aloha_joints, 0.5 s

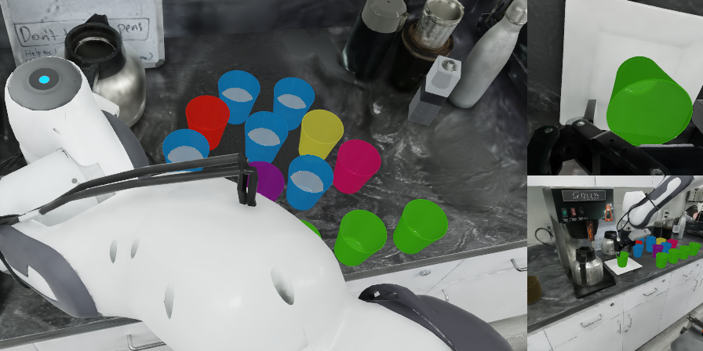R joints 17 21 3 -111 -5 142 13, 623 227 93, 17 3 -98, -16 99 0, 88. Camera 178 164 854, 49 -26 -83, -24 -96 15
[0.302, 0.370, 0.058, -1.934, -0.094, 2.482, 0.234, 1.00]

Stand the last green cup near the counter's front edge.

[0.300, 0.391, 0.065, -1.910, -0.100, 2.475, 0.270, 1.00]
